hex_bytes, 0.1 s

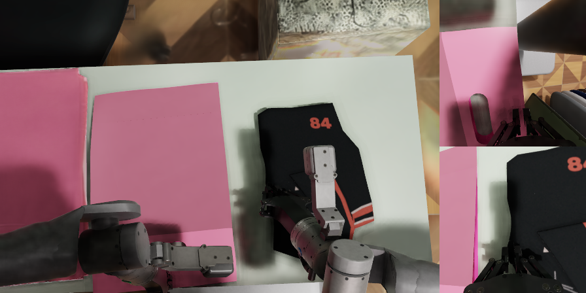R 92 948 125, -31 78 54, 95 30 10, 9. L -89 943 -30, 18 96 -20, 8 -22 -97, 7. Camera 985, 0 98 21, 100 0 0

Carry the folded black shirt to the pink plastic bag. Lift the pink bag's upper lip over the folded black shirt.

8157EC7D983E7FD830FFF82C8137467AF813801FFF
